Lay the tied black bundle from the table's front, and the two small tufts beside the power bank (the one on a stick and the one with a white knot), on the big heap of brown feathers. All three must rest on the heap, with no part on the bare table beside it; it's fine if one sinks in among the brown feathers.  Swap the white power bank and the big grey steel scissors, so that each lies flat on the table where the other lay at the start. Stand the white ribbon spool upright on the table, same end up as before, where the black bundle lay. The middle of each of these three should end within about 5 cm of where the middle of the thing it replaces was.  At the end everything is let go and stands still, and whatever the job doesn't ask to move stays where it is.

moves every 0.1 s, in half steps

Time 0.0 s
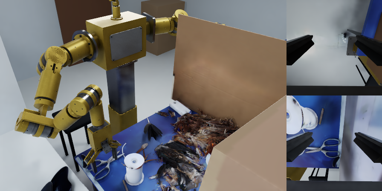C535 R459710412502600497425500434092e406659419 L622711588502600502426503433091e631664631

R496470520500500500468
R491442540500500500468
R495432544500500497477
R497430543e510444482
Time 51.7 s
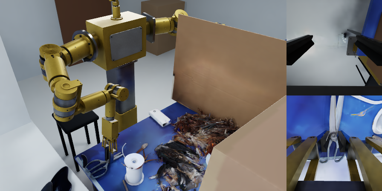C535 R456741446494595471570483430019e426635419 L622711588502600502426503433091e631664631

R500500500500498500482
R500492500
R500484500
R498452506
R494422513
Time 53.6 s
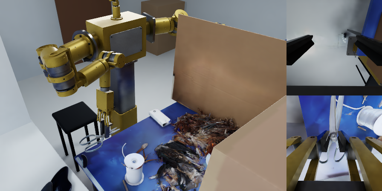C535 R455706457496596473572484433019e432611422 L622711588502600502426503433091e631664631

R586538574517472499490e548524524
R603546592518466498490e560532535
R593544591517466496490e556530534
R559528560511478497490e534520522
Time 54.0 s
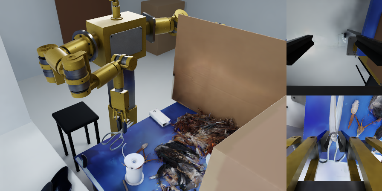C535 R474714474503599485586489450019e441615428 L622711588502600502426503433091e631664631

R523512526506492500490e513510509
R503504505
hold
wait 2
R506500505e504500504
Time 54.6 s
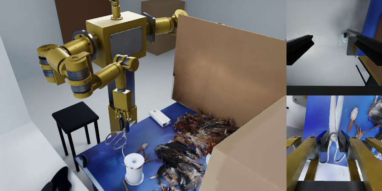C535 R476715476504599486587490451019e443617429 L622711588502600502426503433091e631664631

R524504521503492497490e513504509
R546510544507482495490e524510518
R568514565511476494490e534514528
R584516586514472494490e542518537
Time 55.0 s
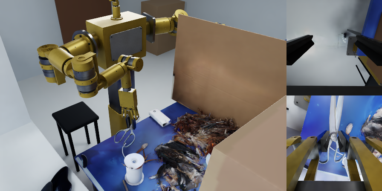C535 R487717486509599493593489464019e448619433 L622711588502600502426503433091e631664631

R596516599514466491490e549522547
R607514614515460486490e553526555
R611514625513458485490e552528562
R613512632513458482490e552528571
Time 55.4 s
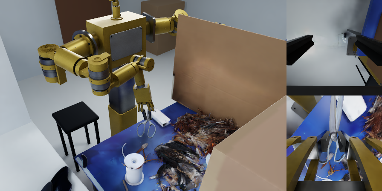C535 R511720510519598507598481492019e459624445 L622711588502600502426503433091e631664631

R611508637513456479490e547530574
R604504636509456478490e544530577
R600500637507458477490e542528583
R591498632507462477490e534526582
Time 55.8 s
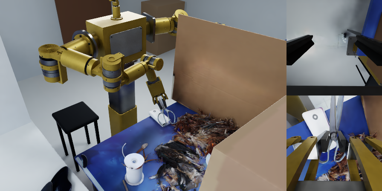C535 R534721537531593522591464522019e467630460 L622711588502600502426503433091e631664631

R578496617503466479490e527524575
R567494608503468479490e523520571
R552494595503472481490e515516559
R541496571501480484490e511514550
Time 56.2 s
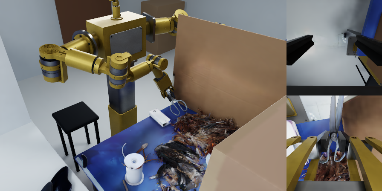C535 R549720557539587531577451540019e471633473 L622711588502600502426503433091e631664631

R529496552499486489490e508510539
R515496535500490494490e504506525
R505498515e502502513
R502500504
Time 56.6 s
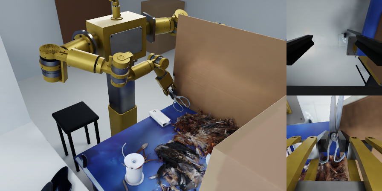C535 R552719563541585533572448545019e472635478 L622711588502600502426503433091e631664631

hold
hold
hold
R503510500
R506522500
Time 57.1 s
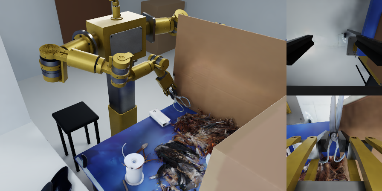C535 R553720563541585533572447545019e472636478 L622711588502600502426503433091e631664631

R504528501
R504530501
R504530501
R501518501
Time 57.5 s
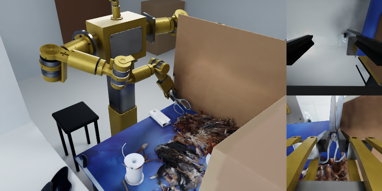C535 R554726564541585534573448545019e472639480 L622711588502600502426503433091e631664631

R503518500e495528506
R506524500e493534507
R502530504501502501490
R504530501
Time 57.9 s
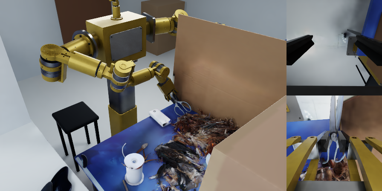C535 R555730564541585533572447545019e471644481 L622711588502600502426503433091e631664631

R504528501
R503520500
R500520500e492524503
R499526499e492530503
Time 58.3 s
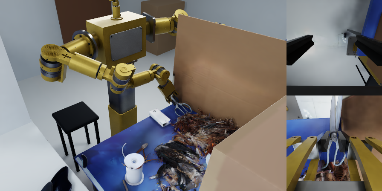C535 R556734564542584533571447546019e470648483 L622711588502600502426503433091e631664631

R495528503
R496522502
R497516500
R500508500500500500520
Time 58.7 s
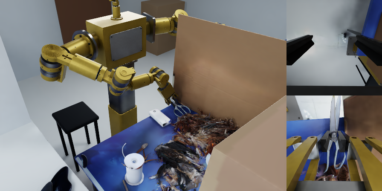C535 R556738564541585534572447545019e469651483 L622711588502600502426503433091e631664631

R500504500500500500520
R500502500500500500518
hold
hold
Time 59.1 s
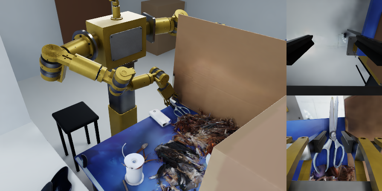C535 R556739564541585534572447545037e469650483 L622711588502600502426503433091e631664631

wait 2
R490476491
R478450483
R477422474499500499540
R477406472500500497540e500464449
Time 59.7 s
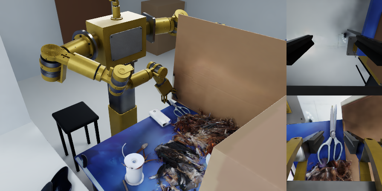C535 R550727561541585534572447545058e470646477 L622711588502600502426503433091e631664631

R490440478500500497540e498484469
R502484491499500499524
R501498499500500500512
hold
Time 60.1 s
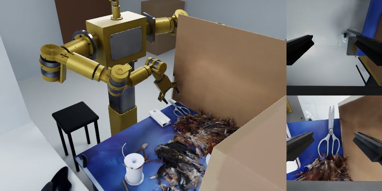C535 R550722559542585533572447545090e469644473 L622711588502600502426503433091e631664631

hold
hold
hold
R494508489495500503500e502500504
R475528456485500514500e503500511
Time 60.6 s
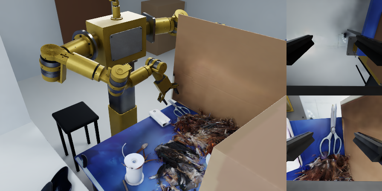C535 R549723557541586532573448545090e469644473 L622711588502600502426503433091e631664631

R449544425475502526500e505500518
R424548405469502534500e506500524
R407536409471500539500e506500527
R412522424477500535500e506500524
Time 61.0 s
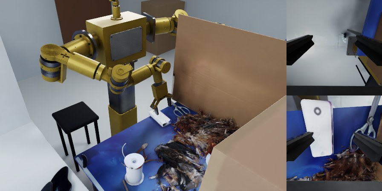C535 R534733538519598511582478553090e470644478 L622711588502600502426503433091e631664631

R441508458486498522500e504498517
R479502487496500507500e502498507
hold
hold
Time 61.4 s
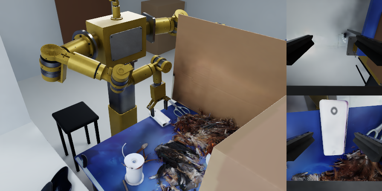C535 R526734533509599505583489555090e471644480 L622711588502600502426503433091e631664631

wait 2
R501508501
R504518504499498501500
R503526503
R502528504
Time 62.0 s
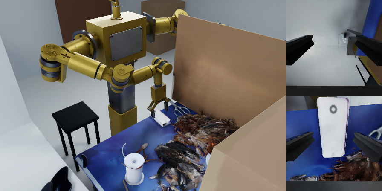C535 R527737533508600505583490555090e471645481 L622711588502600502426503433091e631664631

R500528503
R500528503
R500526503
R499518501
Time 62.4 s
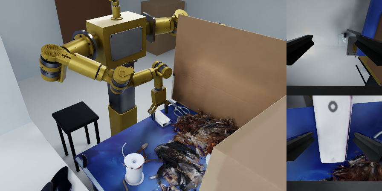C535 R527743533508600505583490555090e470648483 L622711588502600502426503433091e631664631

R499512501
R500506500500500500462
R499502501500500500462
R500500500500500500472
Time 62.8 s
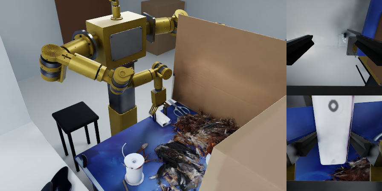C535 R527744533508600505583490555071e470648483 L622711588502600502426503433091e631664631

R500496500500500500482e497508500
R499496501500500500482
R500498503501500499482
R500492500
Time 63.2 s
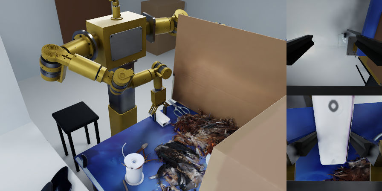C535 R527743533509599505582490556071e470649483 L622711588502600502426503433091e631664631

R500484500
R497452500
R494422500
R494412500
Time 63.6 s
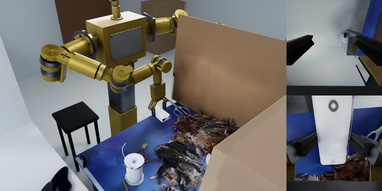C535 R526732534508600505583490555071e471644481 L622711588502600502426503433091e631664631

R492414500
R490416499
R489414501
R496448499
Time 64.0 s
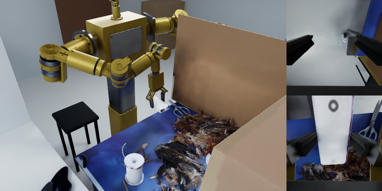C535 R523716534509600505583490556071e473637479 L622711588502600502426503433091e631664631

R504484498
hold
hold
R497498497e500500497
R495498488506500502490e495506482
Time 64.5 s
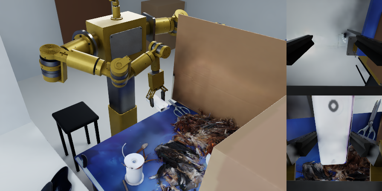C535 R523715533509599506582490556071e472636478 L622711588502600502426503433091e631664631

R491498474510502504490e489514461
R486496455512504505490e481522443
R481496440514504505490e473528428
R476494425516506503490e461534412
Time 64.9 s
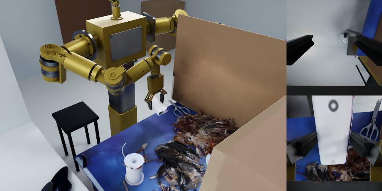C535 R519713524506599515584487553071e468641465 L622711588502600502426503433091e631664631

R469492408516508501490e447536400
R463492395516508501490e436538395
R452494377514508499490e420536391
R443494372508508497490e407534393
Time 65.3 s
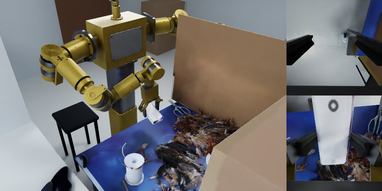C535 R510711503507596526585481549071e454648445 L622711588502600502426503433091e631664631

R432496362504508496490e396526400
R418496360501508496490e384522405
R407498358496508496490e376514414
R397498363493506496490e372504424
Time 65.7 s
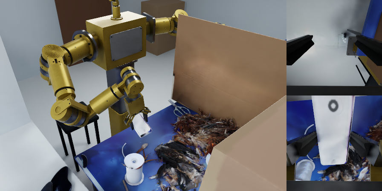C535 R492709476511596525586478546071e431651426 L622711588502600502426503433091e631664631

R390498370489506498490e371496434
R387498381484504499490e378486448
R389498396482502502490e389480460
R394496408482502502490e399476469
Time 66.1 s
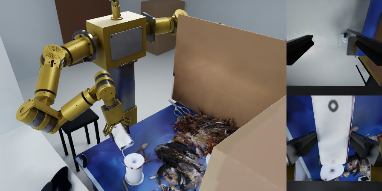C535 R472708456512598516586482547071e409649416 L622711588502600502426503433091e631664631

R408494426483500504490e414476480
R421496441485500505490e431478487
R439496457489500503490e449482492
R463498475495502503490e467488495
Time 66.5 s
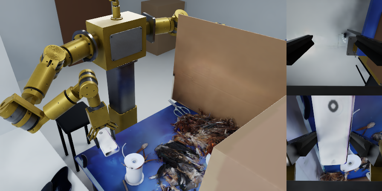C535 R455707443509599506586489549071e394645413 L622711588502600502426503433091e631664631

R485500490e487494499
hold
hold
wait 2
R500512500
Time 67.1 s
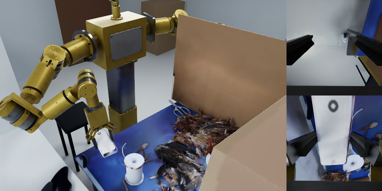C535 R454707442509599505587490549071e393645413 L622711588502600502426503433091e631664631

R500524500
R497530500
R497530500
R497530500
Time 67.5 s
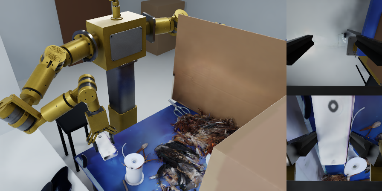C535 R454713442509599505587490549071e391646414 L622711588502600502426503433091e631664631

R499530501e482496500
R497530500e482492500
R497528497
R497528500
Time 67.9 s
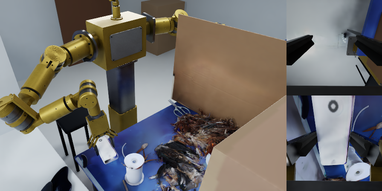C535 R454719442509599505587490549071e388647414 L622711588502600502426503433091e631664631

R496528502
R497530500
R497530500500498500490
R496518502e490492499
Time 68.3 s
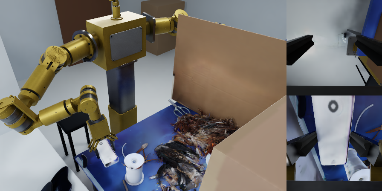C535 R454724442509599505586490550071e386648415 L622711588502600502426503433091e631664631

R497518500e491490498
R501522496
R499528499
R497528503
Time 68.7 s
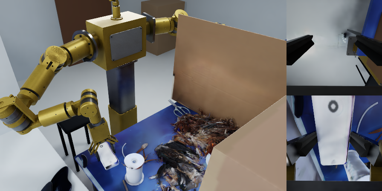C535 R454728442509599505586489550071e384648415 L622711588502600502426503433091e631664631

R497528503
R499530501
R497530500e492496500
R497530500e493492499
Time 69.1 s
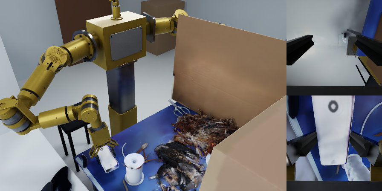C535 R454736443509599506586490550071e383649415 L622711588502600502426503433091e631664631

R496528499
R497528500
R499528501
R499528501
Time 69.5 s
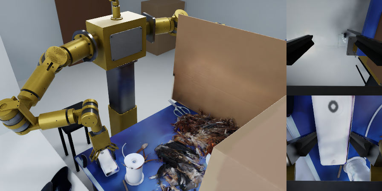C535 R454740442509599505586490550071e382650416 L622711588502600502426503433091e631664631

R499518501
R499510501
R499510501e500490497
R499508501499500499521e500490497
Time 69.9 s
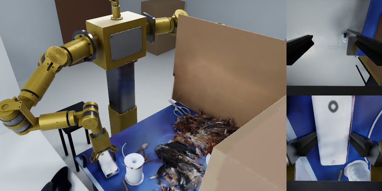C535 R454744442509599505586490550072e382650416 L622711588502600502426503433091e631664631

R500500497499500499521
R500500500500500500518
R500500500500500500505
hold
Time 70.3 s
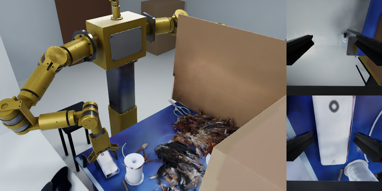C535 R454744442509599505586490550090e382649416 L622711588502600502426503433091e631664631

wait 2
R500488500
R500476500
R506446500
R510420501
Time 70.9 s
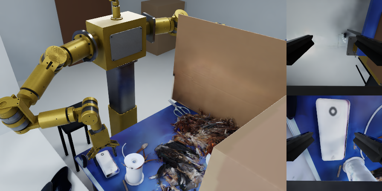C535 R453736443508599506586490550090e383647415 L622711588502600502426503433091e631664631

R526410507
R538410515
R532448509e538478494
R517482502e514484496
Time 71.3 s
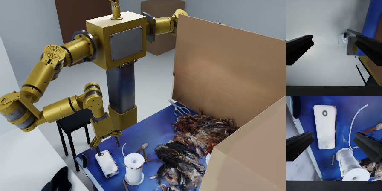C535 R458723445509599505586489550090e390643413 L622711588502600502426503433091e631664631

R503496497
hold
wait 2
R502502504500502503500e510502501
R503512511498504506500e528508501
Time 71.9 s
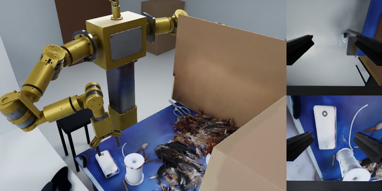C535 R458723445508600504587491548090e392643413 L622711588502600502426503433091e631664631

R510522522496508507500e550512504
R513530530495510512500e570514509
R514534529488510513500e592512515
R520532526480512514500e609508522
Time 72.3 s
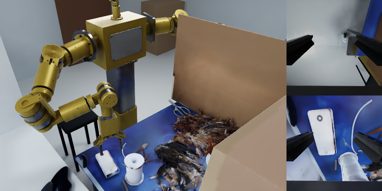C535 R460729449500600498591500541090e404645415 L622711588502600502426503433091e631664631

R526526515471512512500e622500531
R536514502465510506500e626488539
R545502486456508501500e626478548
R556484470450506493500e622470558
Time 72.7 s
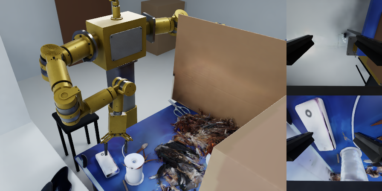C535 R465733447493596472595515526090e429644422 L622711588502600502426503433091e631664631

R569466462448504483500e611462562
R577454459451504477500e597458562
R577444462455500476500e582460562
R570442469462498477500e564464554
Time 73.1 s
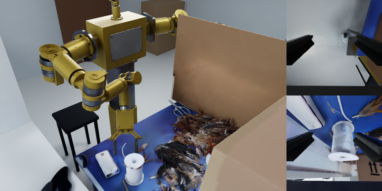C535 R479724437504580439598508516090e449636435 L622711588502600502426503433091e631664631

R558450482473498479500e546472544
R538466488484498485500e527482527
R515488498493498496500e511492512
R504498501
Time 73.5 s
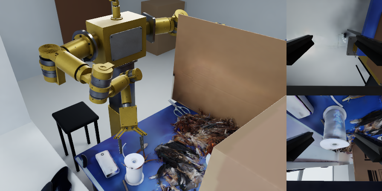C535 R487717434512570429599500517090e455632441 L622711588502600502426503433091e631664631

hold
hold
hold
R502508491
R505516483
